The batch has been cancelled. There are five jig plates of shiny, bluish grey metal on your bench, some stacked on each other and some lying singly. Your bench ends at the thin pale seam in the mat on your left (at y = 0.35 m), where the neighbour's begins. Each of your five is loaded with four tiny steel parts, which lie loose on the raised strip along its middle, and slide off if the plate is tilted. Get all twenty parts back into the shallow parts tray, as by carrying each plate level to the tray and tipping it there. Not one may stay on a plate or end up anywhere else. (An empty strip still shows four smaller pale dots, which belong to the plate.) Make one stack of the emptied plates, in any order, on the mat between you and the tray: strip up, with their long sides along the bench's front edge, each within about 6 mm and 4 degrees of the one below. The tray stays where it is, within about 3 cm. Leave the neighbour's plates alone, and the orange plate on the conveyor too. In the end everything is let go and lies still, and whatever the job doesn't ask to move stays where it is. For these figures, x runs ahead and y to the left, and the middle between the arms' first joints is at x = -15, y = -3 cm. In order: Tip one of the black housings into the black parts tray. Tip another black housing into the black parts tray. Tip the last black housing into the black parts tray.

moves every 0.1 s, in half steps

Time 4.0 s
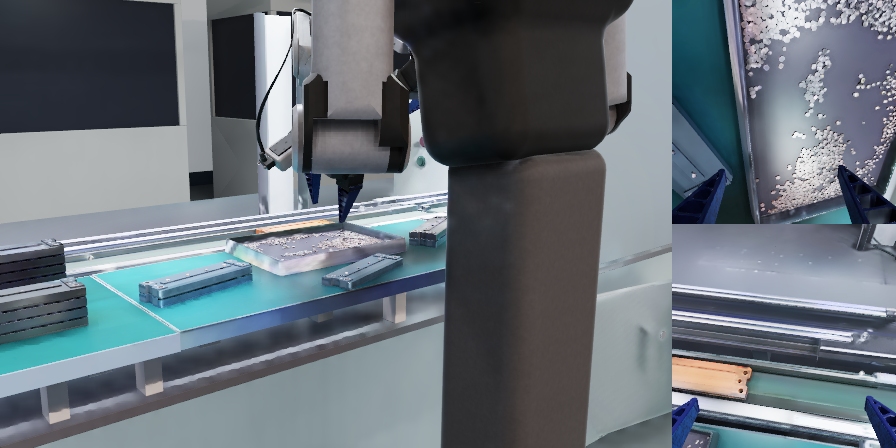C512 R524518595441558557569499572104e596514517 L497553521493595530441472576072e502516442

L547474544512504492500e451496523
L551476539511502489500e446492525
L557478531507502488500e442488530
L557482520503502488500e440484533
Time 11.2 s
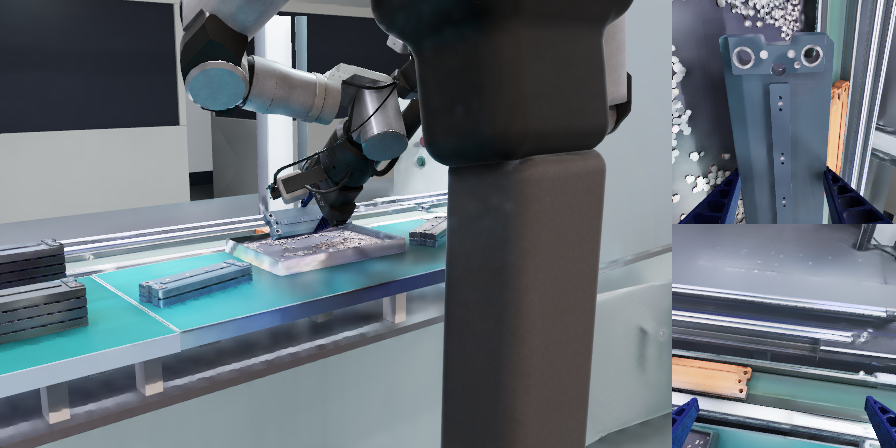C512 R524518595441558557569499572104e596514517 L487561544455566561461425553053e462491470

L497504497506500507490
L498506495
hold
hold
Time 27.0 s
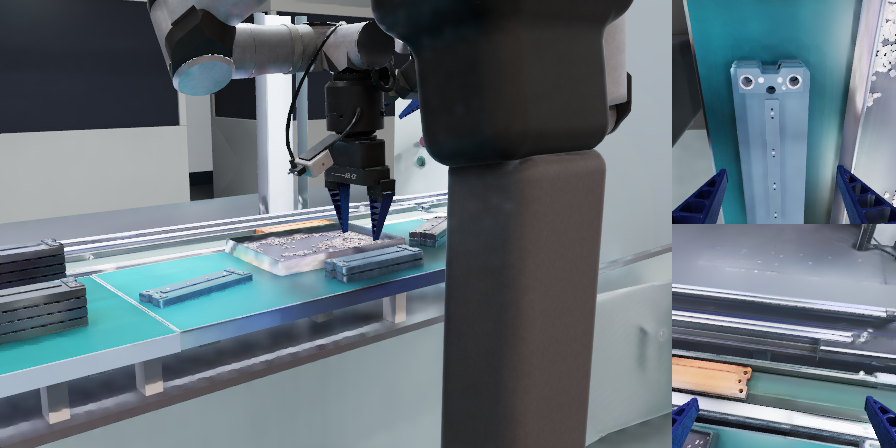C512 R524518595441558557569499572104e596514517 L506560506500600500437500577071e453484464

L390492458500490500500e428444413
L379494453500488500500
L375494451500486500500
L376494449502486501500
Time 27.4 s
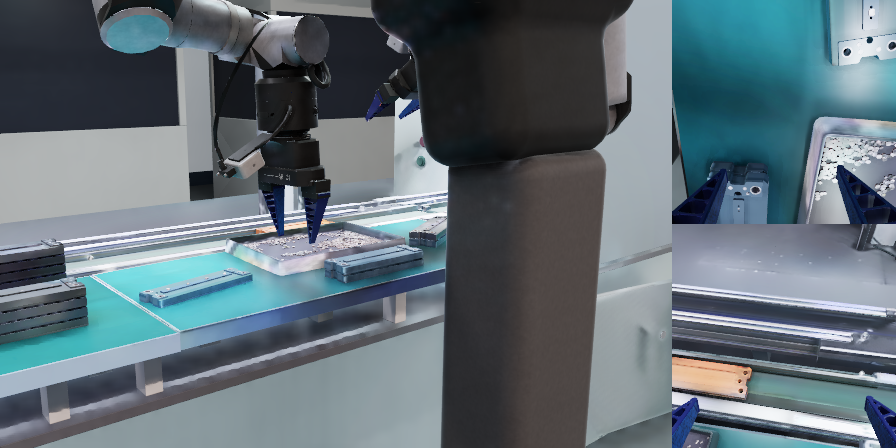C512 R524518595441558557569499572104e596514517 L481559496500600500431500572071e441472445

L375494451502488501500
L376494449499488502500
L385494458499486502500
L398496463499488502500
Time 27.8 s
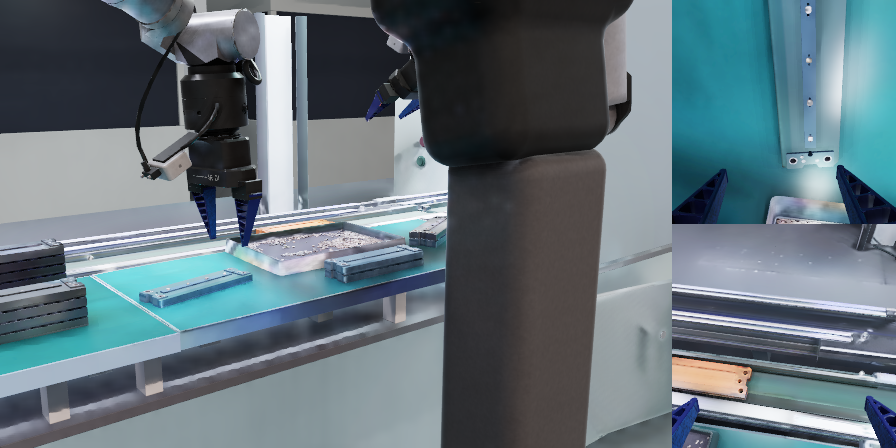C512 R524518595441558557569499572104e596514517 L458558486501600500426501567071e438459429

L428498474501492503500
L455498483501494503500
L482500492
L490500498
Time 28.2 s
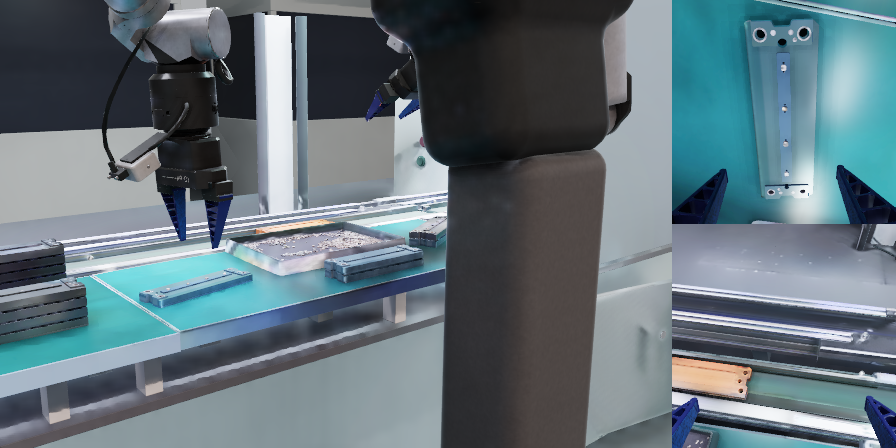C512 R524518595441558557569499572104e596514517 L450558483500600500424500565071e438455425

hold
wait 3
L497516501
L496532500
L500560496
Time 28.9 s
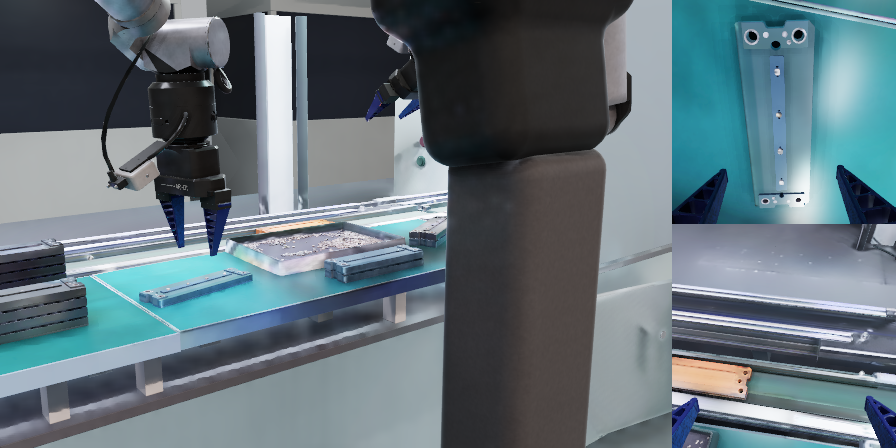C512 R524518595441558557569499572104e596514517 L449562484499600501424499565071e438458426

L498582495
L501566492
L501540494
L501518498498500499469
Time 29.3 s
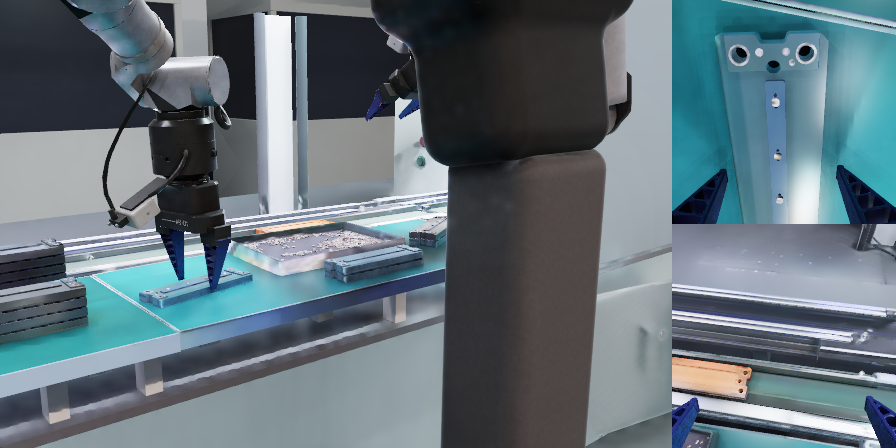C512 R524518595441558557569499572104e596514517 L449573484500600501424499565065e439465428

L502506496498500499469
L501502498500500500481
L501500498500500500488
L501500498500500500488
L501502498500500500488
L501482498
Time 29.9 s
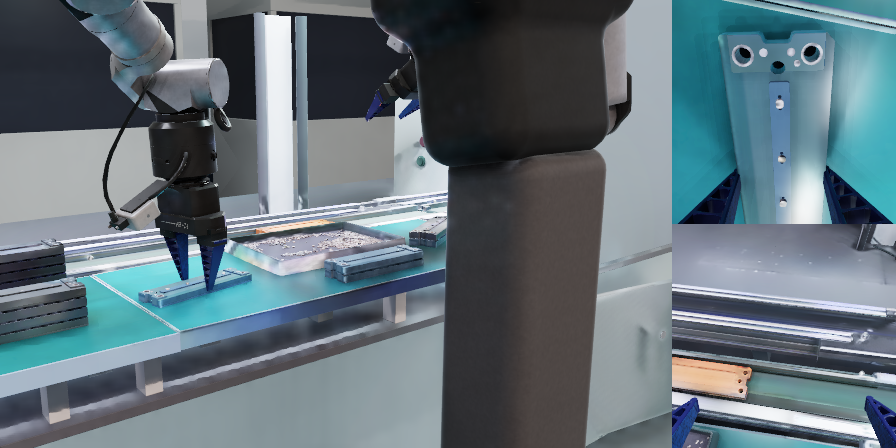C512 R524518595441558557569499572104e596514517 L449573483500600500424500565053e439465428

L501462498
L501450503
L500446511
L501466509
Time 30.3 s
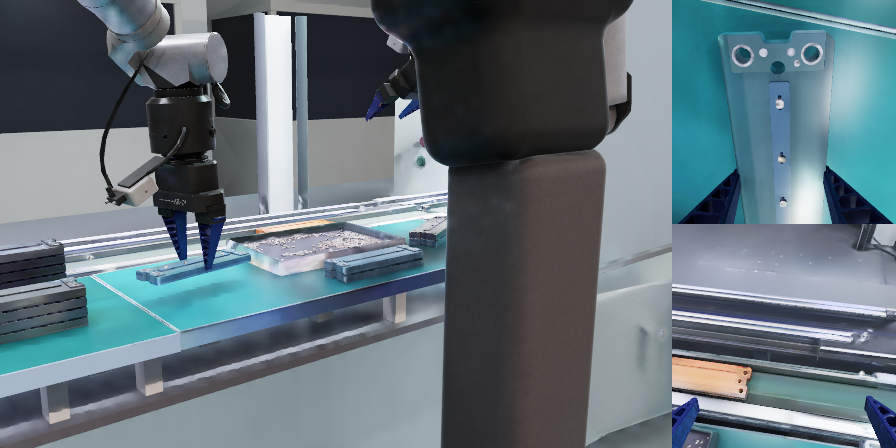C512 R524518595441558557569499572104e596514517 L449565482500600500424500565053e438459426

L501488509
L503496503
L501496503
L501498503
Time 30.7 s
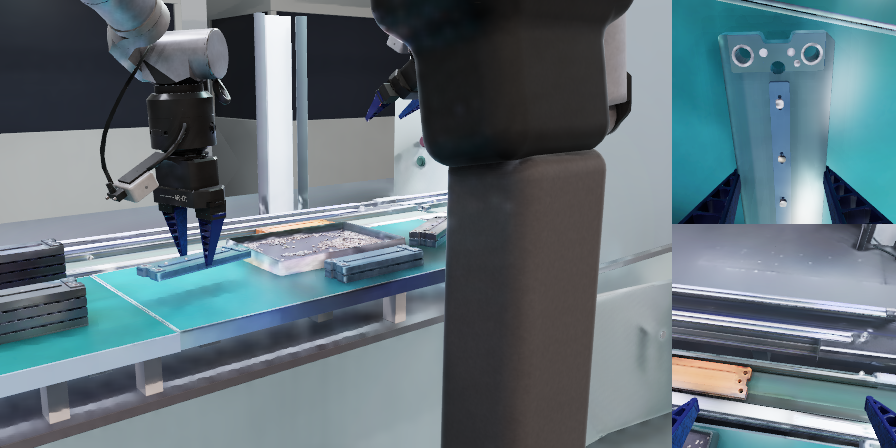C512 R524518595441558557569499572104e596514517 L449564483500600500424500565053e438459426

L500498504
L500498504
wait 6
L508500512500502500490
L516498524
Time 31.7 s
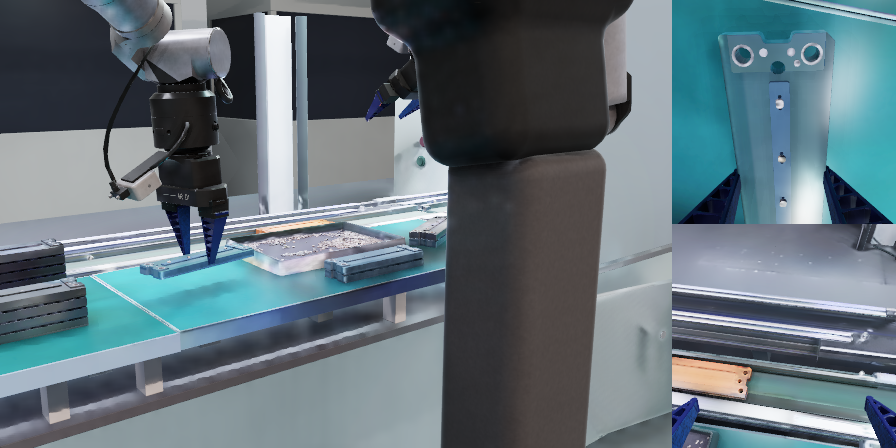C512 R524518595441558557569499572104e596514517 L451564485500600500424500565053e438460428

L532498557500508500490
L546498580499510502490
L558496599502512501490
L561496597500512500490
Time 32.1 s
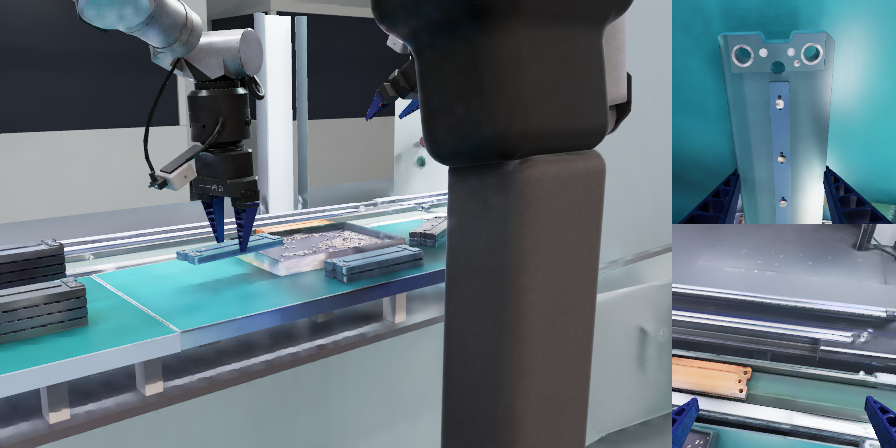C512 R524518595441558557569499572104e596514517 L461563502500600500429500571053e439468442

L559496601500512500490
L557498600500512500490
L557498600499510502490
L558498599499510502490
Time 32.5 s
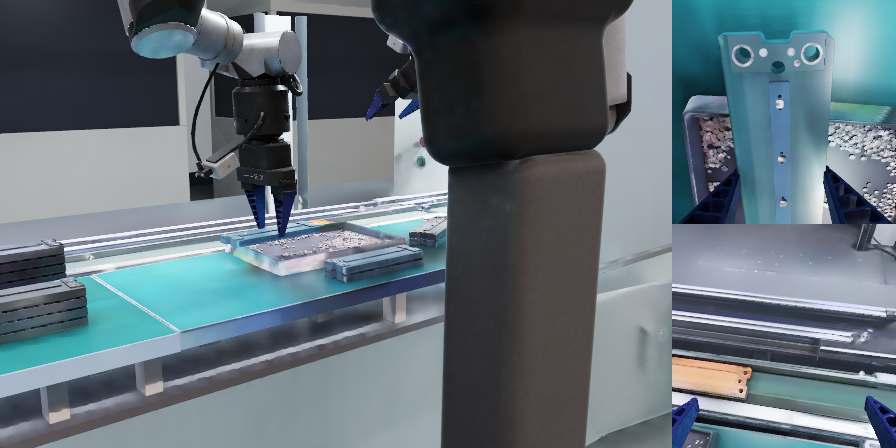C512 R524518595441558557569499572104e596514517 L475562523500600500435500576053e446474463

L555498595503510503490
L550498586507510505490
L531500561517508516490
L515502537528504525490
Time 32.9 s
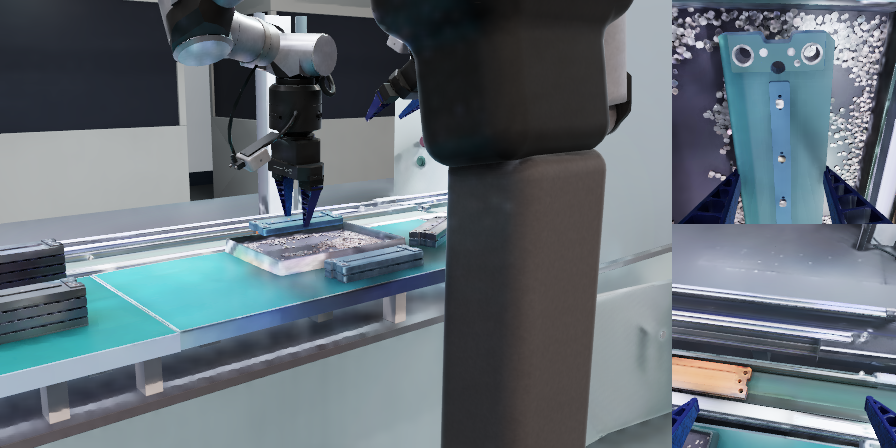C512 R524518595441558557569499572104e596514517 L482561540491599510439486578053e454477475

L511504511538504529490
L510504498541504531490
L509508489541504531490
L510506491541504531490
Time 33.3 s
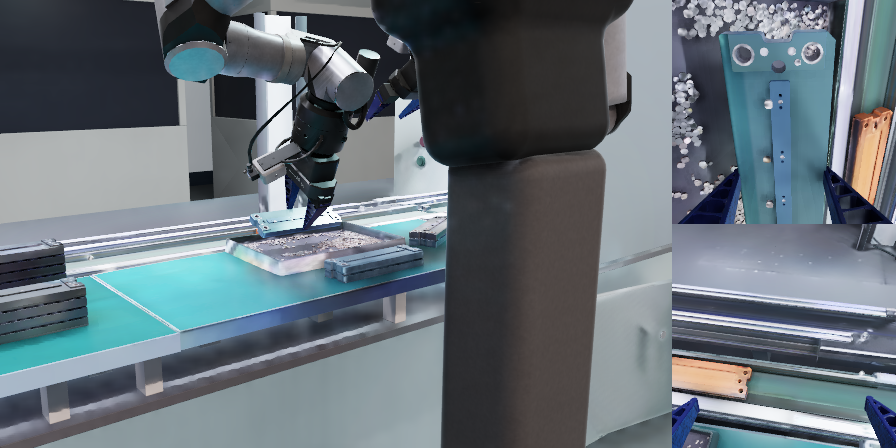C512 R524518595441558557569499572104e596514517 L482561542468585541448448568053e454482471

L509508489539504530490
L509508489538504529490
L507510488524502521490
L505512489514500513490
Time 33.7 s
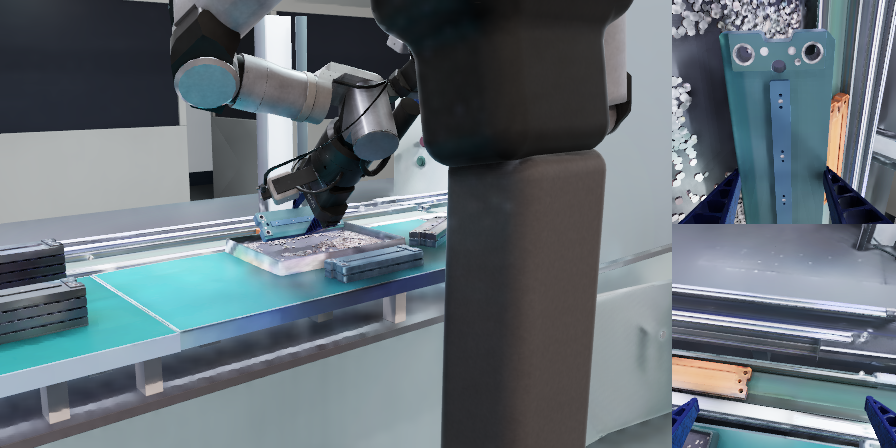C512 R524518595441558557569499572104e596514517 L483561542455566560460425553053e459491467

L497504497508500508490
L501506494
hold
hold
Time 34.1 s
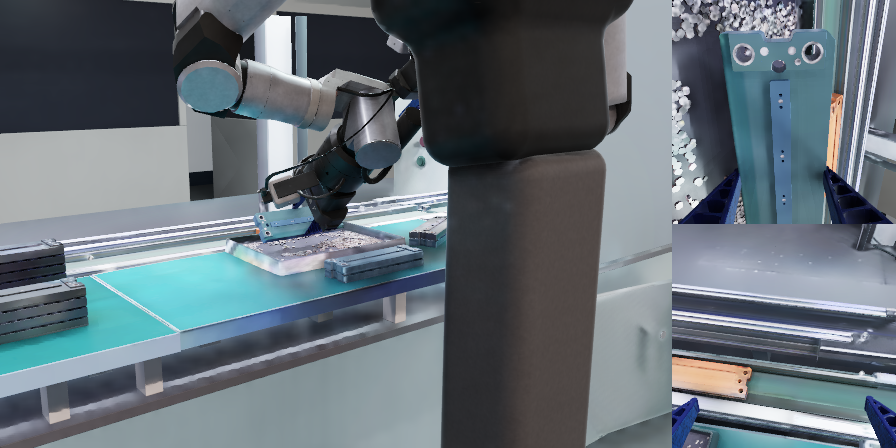C512 R524518595441558557569499572104e596514517 L483561541454564561462423552053e460492467

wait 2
L505502493495500496490
L511500489491500492490
L524494484479500482490
L535490478469500476490
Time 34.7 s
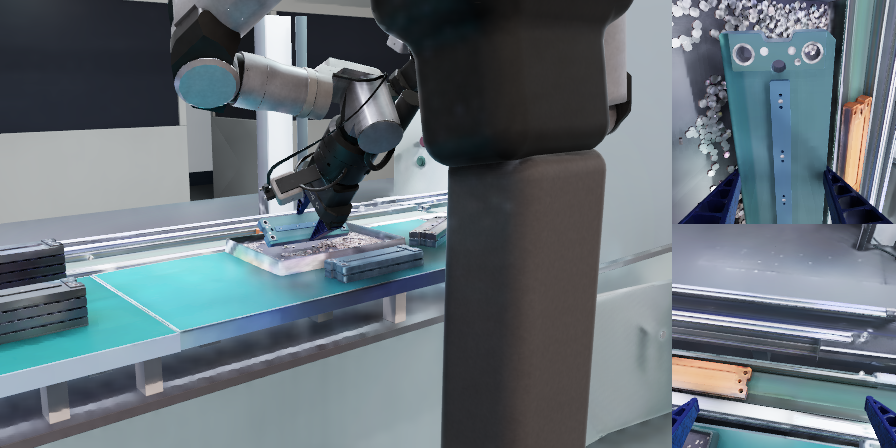C512 R524518595441558557569499572104e596514517 L487563537460576551455435562053e459490468

L545484476465498470490
L549482471460498466490
L547482470458498465490
L547482472460498466490
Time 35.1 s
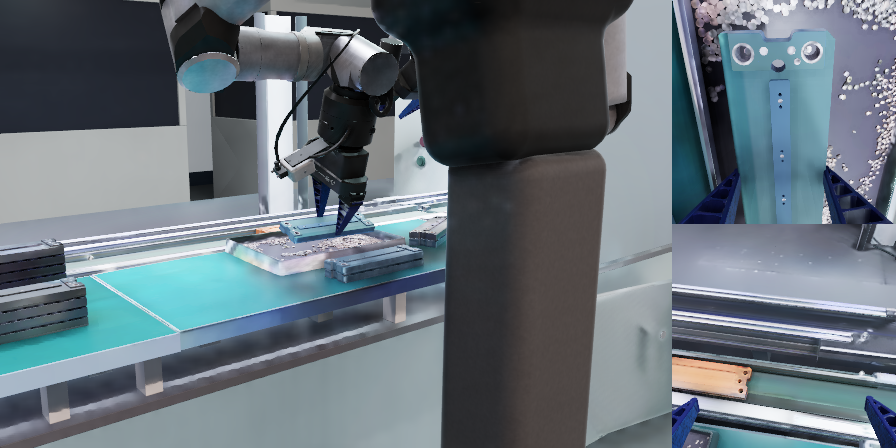C512 R524518595441558557569499572104e596514517 L497561528481596523443471577053e457485472

L541486476463498469490
L537488479466498473490
L525492487477496482490
L513494495488498488490
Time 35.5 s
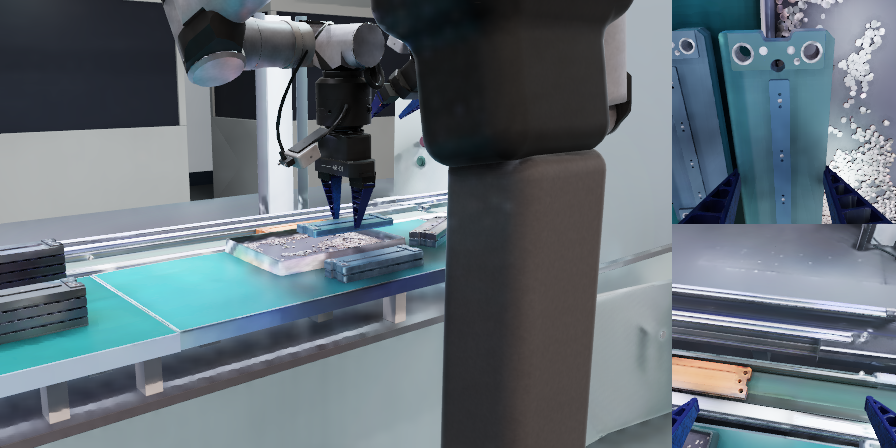C512 R524518595441558557569499572104e596514517 L504559523498600501439498580053e457483475

L508496497493500495490
L501498503
hold
hold
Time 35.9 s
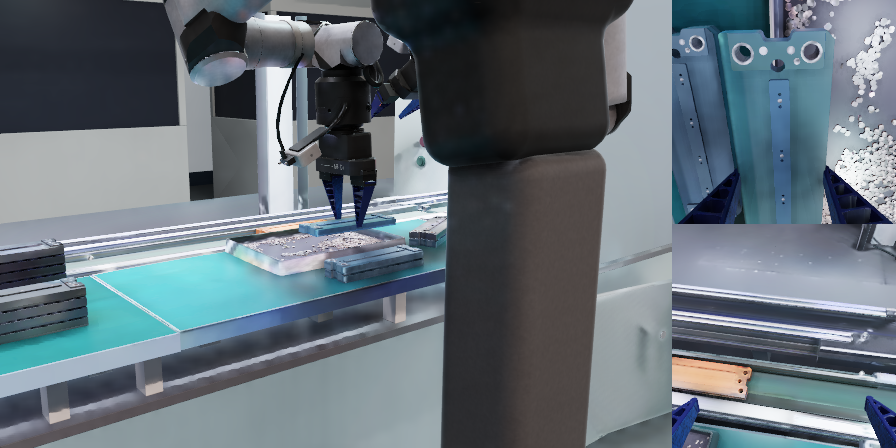C512 R524518595441558557569499572104e596514517 L505559523499600499439500580053e458483475

hold
L508500491
L518500477
L539504449
L552508429501500498490
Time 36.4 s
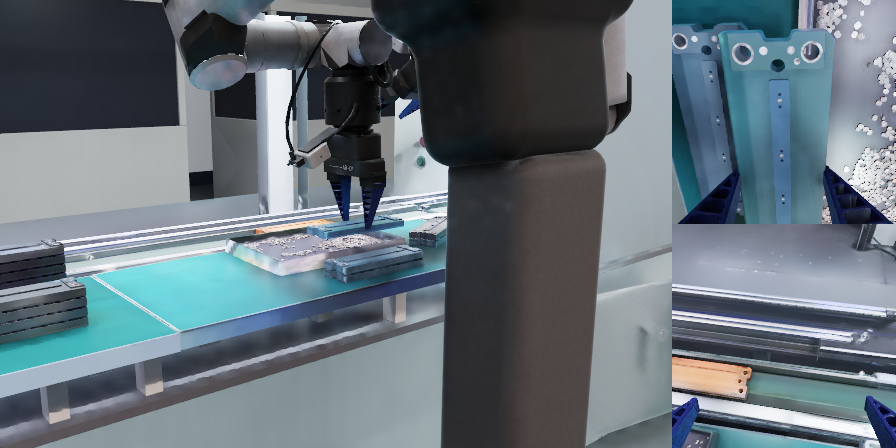C512 R524518595441558557569499572104e596514517 L508559519499600500438499579053e458484474

L545526439
L533540458e507516490
L518536479e505506498
L506526492
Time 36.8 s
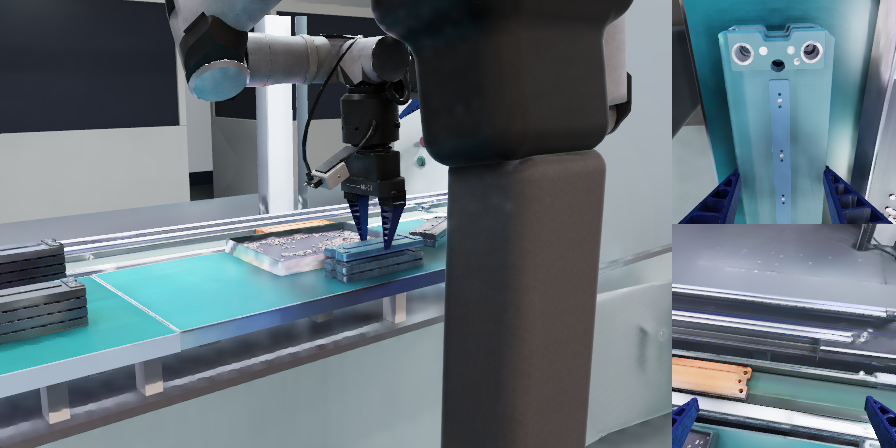C512 R524518595441558557569499572104e596514517 L515566510500600501439499579053e459488472

L500512500
L502504496
L503502497
L503502497
L503502497
L503502497
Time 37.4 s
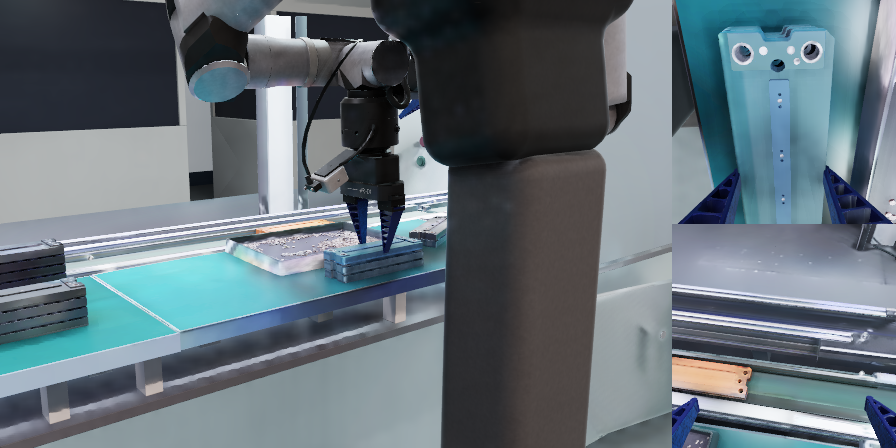C512 R524518595441558557569499572104e596514517 L515567510500600501439499579053e459488471

hold
hold
hold
R504510500494504499468 L500500500500500500520
R511520500487508501468 L500500500500500500520
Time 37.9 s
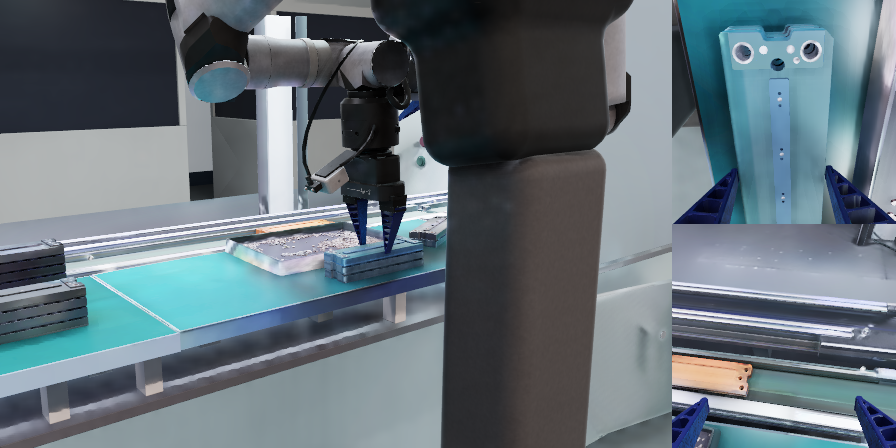C512 R524520595442559556570501571083e595514518 L515567510500600500439500579063e459488471

R523542501471516501481e514494528 L500500500500500500514
R533562499459524500500e519492538 L500498500
R544572493452532495500 L500484500
R545576482447540493500 L498472499
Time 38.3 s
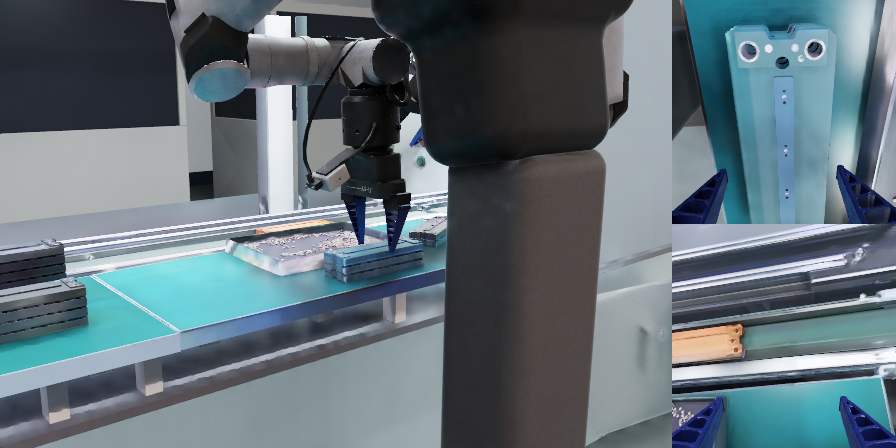C512 R531531594451574547581518556073e596513522 L515566509500600500439500579071e459488472

R543570475447544493500e487494529 L482450497
R541566470449546492500e497492532 L465438490
R542558462454546485500 L430446477
R537552455455548483500 L402460465e427436432
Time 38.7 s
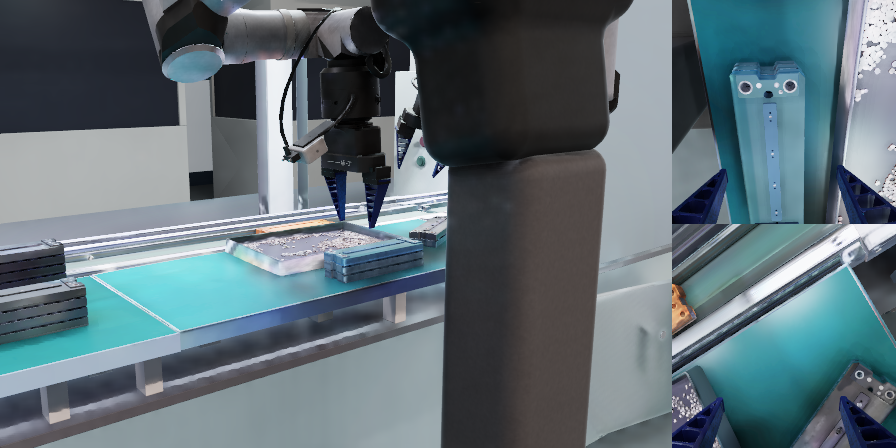C512 R541546586473593526596526509073e596510530 L505555505500600500439500579071e450480465

R535542448458548480500 L382468454e426426408
R542540442460552477500e572438596 L376466454
R534530441465550474500e541442578 L376466449
R527520446472542475500 L376468449
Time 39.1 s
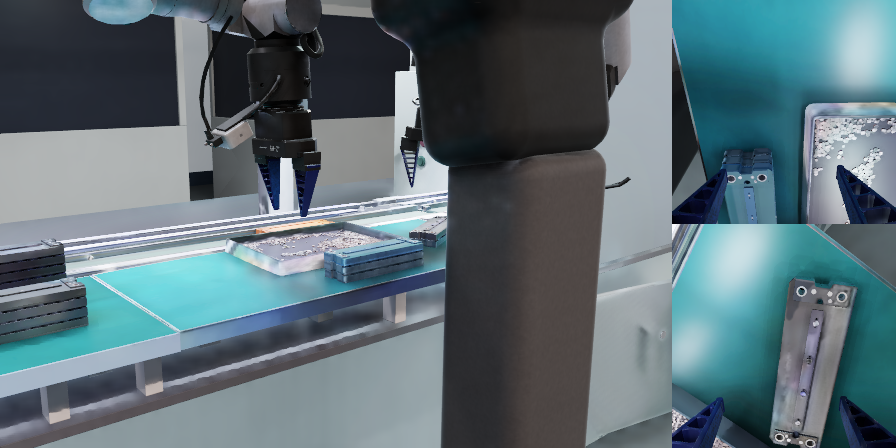C512 R547553575491599508595511471073e608501546 L482549496500600500439500580071e438465446

R516510463484526482500 L387472454
R509506478491516490500 L397474461
R504502491495506496500 L430482475
Re512476523 L456490486
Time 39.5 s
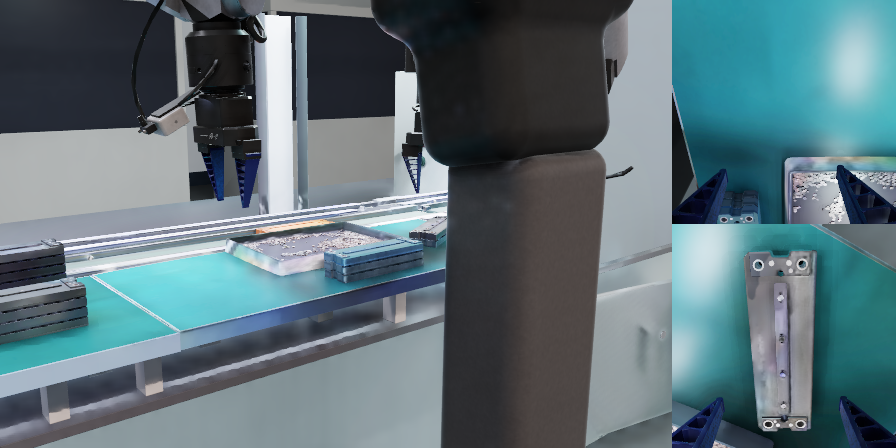C512 R549554569500600499591500458073e608497551 L462544488500600500439500579071e436451429

Re513478521 L482496492
L492498499
hold
hold
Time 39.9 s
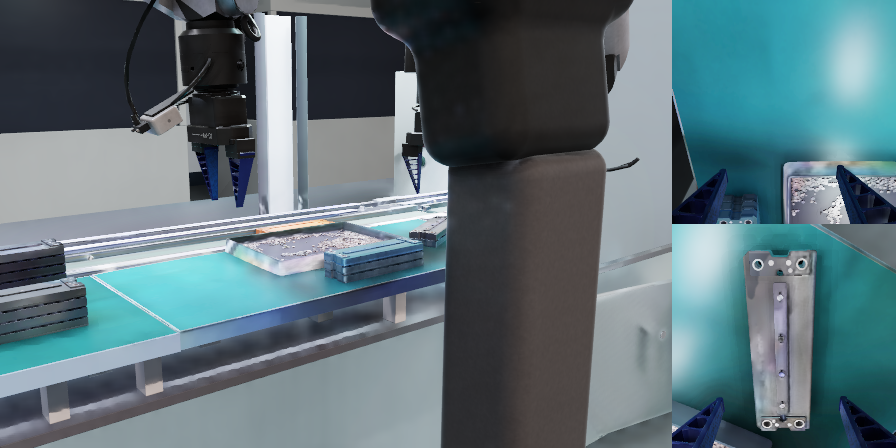C512 R549554569500600499591499459073e609494553 L460544487500600500439500579071e437450428

hold
hold
R500516500
R500532500
R503562499
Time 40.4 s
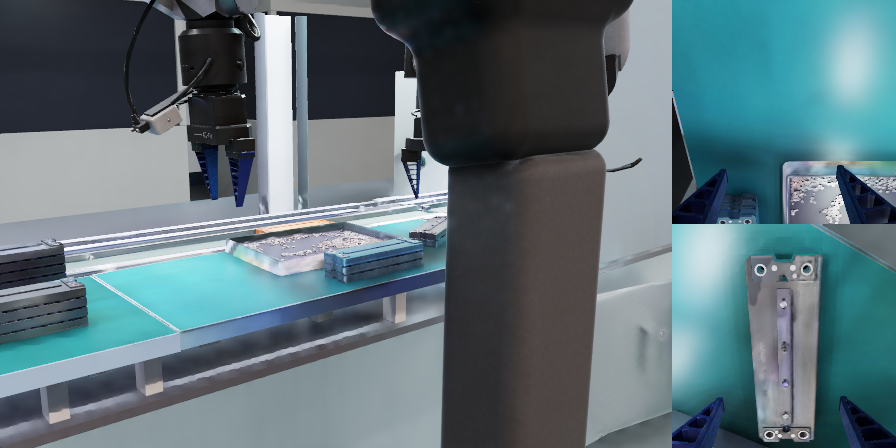C512 R548558570500600500591500458073e609495552 L460543488500600500439500579071e437450428

R503582499e509498499
R505566493e508492506
R508540497
R500516500500500500467
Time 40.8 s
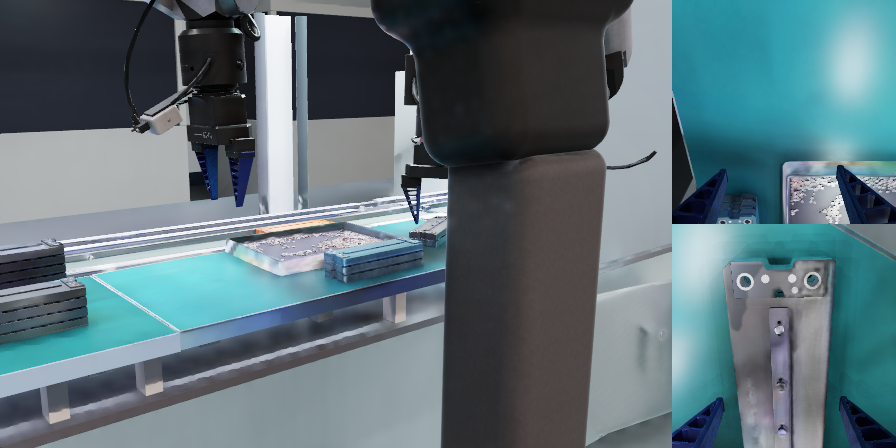C512 R549570570500600499591499458066e610495552 L460543488500600500439500579071e437450428

R501506498500500500467
R501502498500500500480
R501502498500500500488
R501502498500498500488
R501502498500498500488
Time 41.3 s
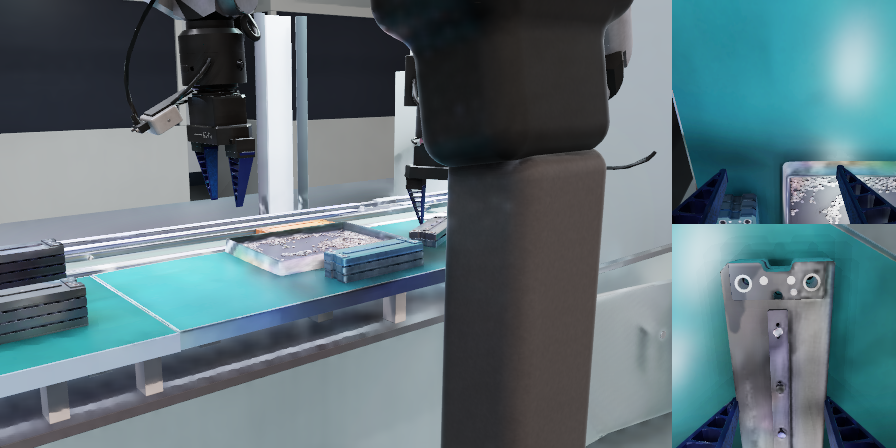C512 R549570570500600500591500458053e610495552 L460543488500600500439500579071e437450428

R501488498
R501476498
R500466500
R497462503e506472527
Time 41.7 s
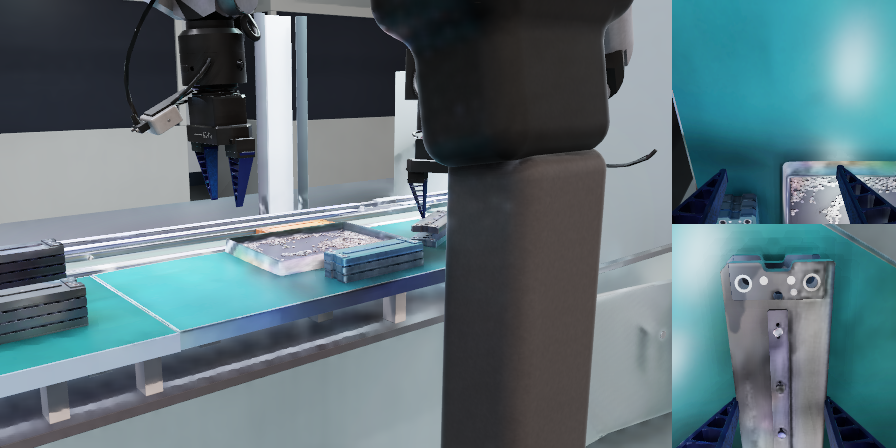C512 R550566569501600499591499458053e611494553 L460543488500600500439500579071e437450428

R494476504e505474524
R496492505
hold
hold
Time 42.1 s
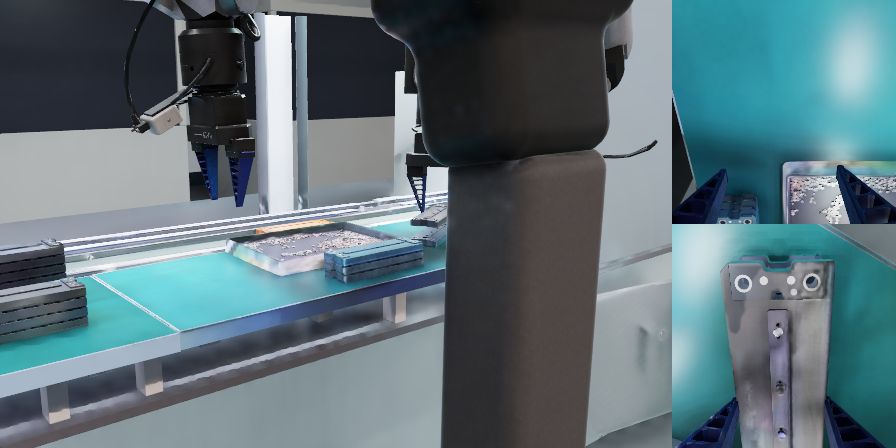C512 R549564570501600499591499459053e612491555 L460543488500600500439500579071e437450428

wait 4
R489498495500504500490
R476498490500508500490
R445498477500514500490
R423498467500520500490e435510509
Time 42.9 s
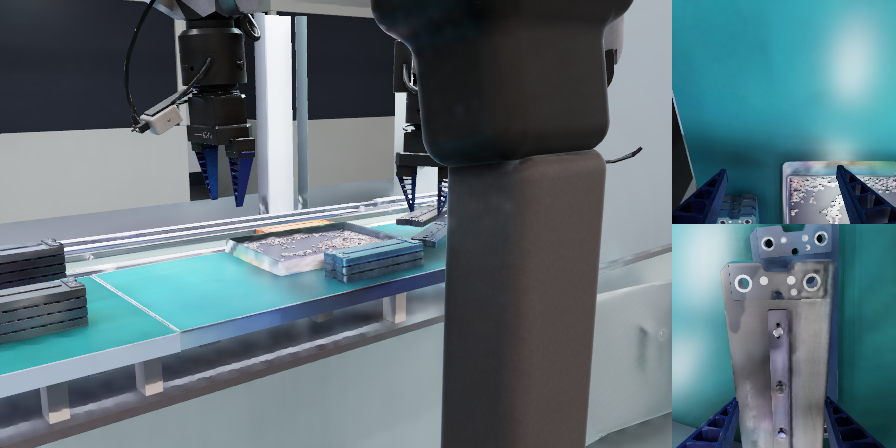C512 R541563567501600499587499450053e605493555 L460543488500600500439500579071e437450428

R406496460500522500490e420506509
R403498461501522498490
R399498457500522500490
R401496458500524500490
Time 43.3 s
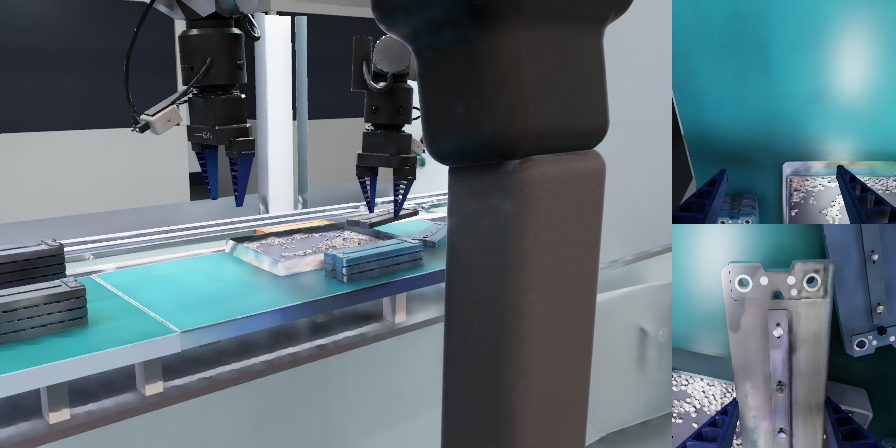C512 R521563558500600499576499435053e587495555 L460543488500600500439500579071e437450428

R402496460500526500490
R400498460500526500490e408486487
R413498465506522502490e426482490
R423498472510518507490
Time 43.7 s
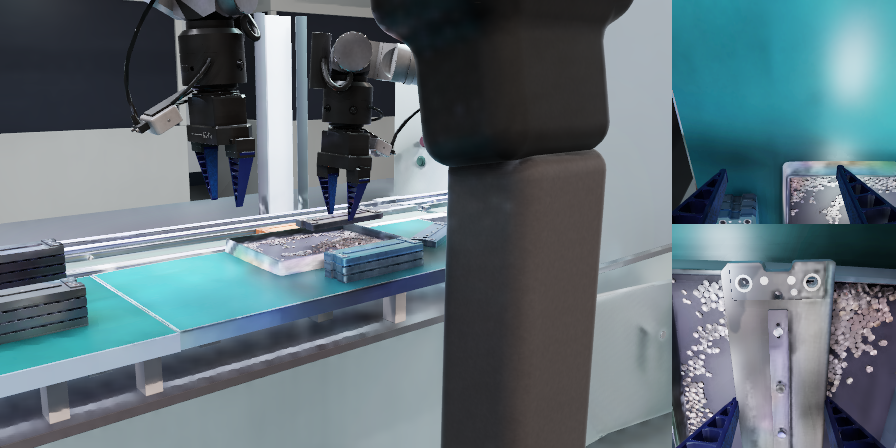C512 R501562550499600502563502422053e571494552 L460543488500600500439500579071e437450428

R450500481523510518490
R472500488533504525490
R492502488538500529490e550524495
R497502492541498532490e555524493
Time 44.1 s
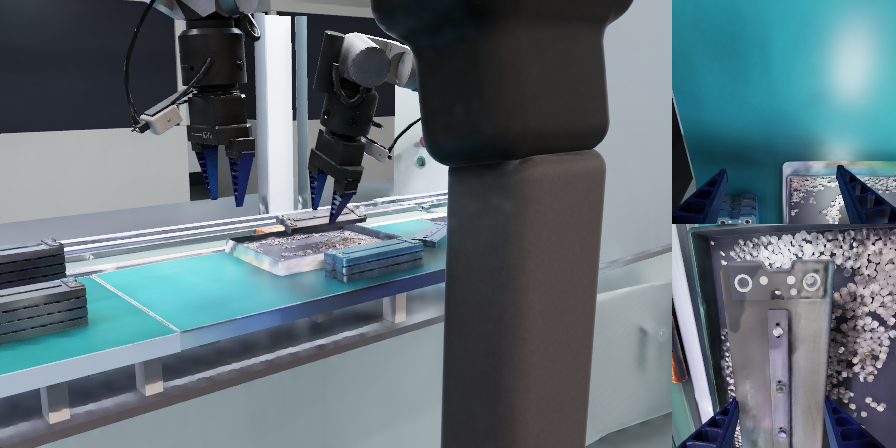C512 R495561550480594528555534424053e575498549 L460543488500600500439500579071e437450428

R503504493541496531490
R503504488541496531490
R503504488540496528490
R503506488537496526490
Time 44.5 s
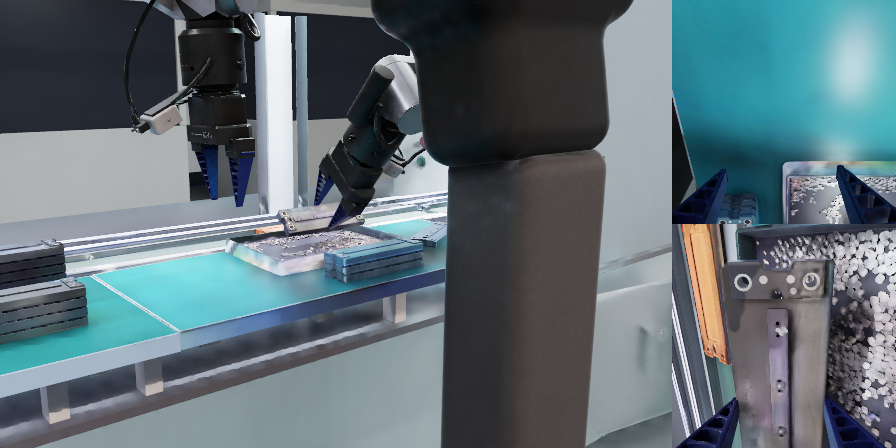C512 R494561551460574554543568440053e584503544 L460543488500600500439500579071e437450428

R502504490524498519490
R506506492516500509490e518518473
R500502496508500506490e510512481
R502504494
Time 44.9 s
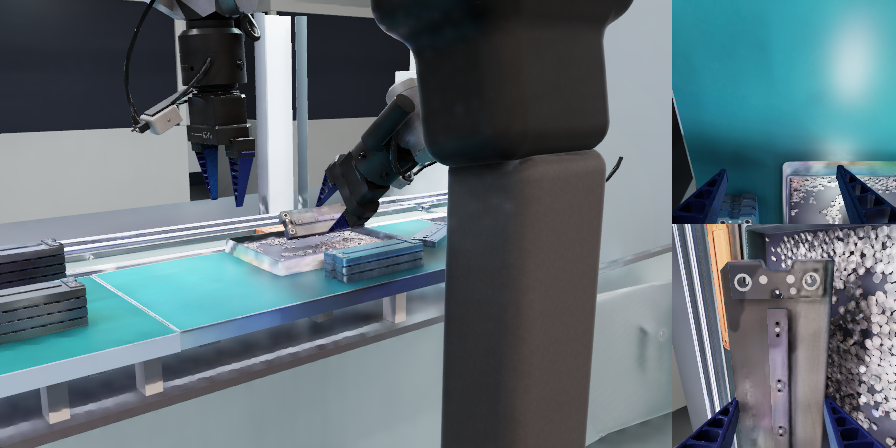C512 R495562549455565561539576448053e587506540 L460543488500600500439500579071e437450428

hold
hold
hold
hold
